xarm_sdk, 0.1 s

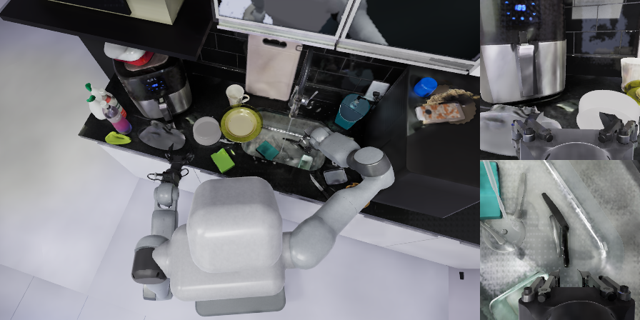R 554 -444 -90, 27 -6 -96, 56 -80 21, 29. L 532 216 105, 95 -13 -27, -13 -99 0, 89. Camera -40 -47 1248, 38 -1 -92, -6 -100 -2
right.set_servo_cartesian([554.1, -444.2, -89.6, 167.9, -10.3, 37.3])
right.set_gripper_position(276)
left.set_servo_cartesian([532.0, 215.8, 105.0, 179.0, -74.2, -6.6])
left.set_gripper_position(850)

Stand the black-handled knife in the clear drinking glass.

right.set_servo_cartesian([558.3, -445.4, -102.7, 168.4, -7.7, 36.7])
right.set_gripper_position(273)
